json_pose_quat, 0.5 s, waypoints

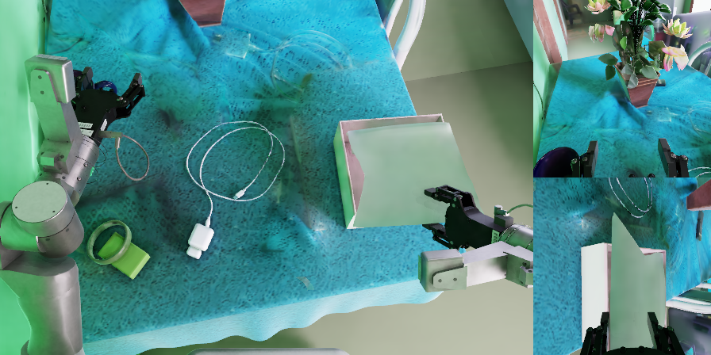R 393 -258 164, 59 41 -70, 75 5 66, 46. L 573 240 258, 96 -12 -26, -13 -99 -2, 70. Camera 155 -1 860, 39 0 -92, 0 -100 0
{"right": {"position": [0.393, -0.258, 0.164], "rotation": [0.112, 0.578, 0.717, 0.373], "gripper": 0.046}, "left": {"position": [0.573, 0.240, 0.258], "rotation": [0.032, 0.791, -0.058, 0.608], "gripper": 0.070}}

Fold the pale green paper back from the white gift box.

{"right": {"position": [0.455, -0.253, 0.267], "rotation": [0.090, 0.588, 0.727, 0.342]}}
